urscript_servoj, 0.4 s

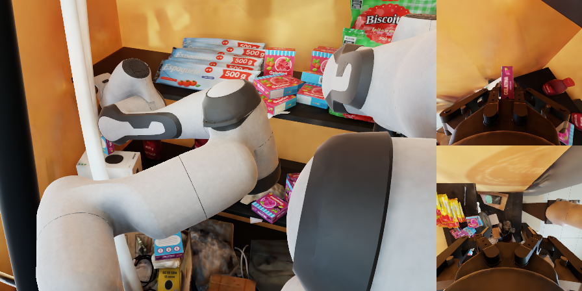R joints 0 -40 1 -153 0 113 46, 332 -215 771, 0 0 -100, -100 0 0, 85. L joints -49 74 79 -123 -81 147 -47, 534 578 629, 19 60 -78, 95 -30 0, 24. Camera -328 -134 1264, 78 29 -55, 35 -94 0
servoj([-0.0011, -0.6976, 0.0148, -2.6775, 0.0014, 1.9757, 0.8034]) # right
rq_move(0) # right
servoj([-0.8638, 1.2962, 1.3749, -2.1433, -1.4124, 2.5630, -0.8273]) # left
rq_move(182) # left

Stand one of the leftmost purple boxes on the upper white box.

servoj([-0.8258, 1.3322, 1.3641, -2.1173, -1.3895, 2.5479, -0.9022]) # left
rq_move(181) # left
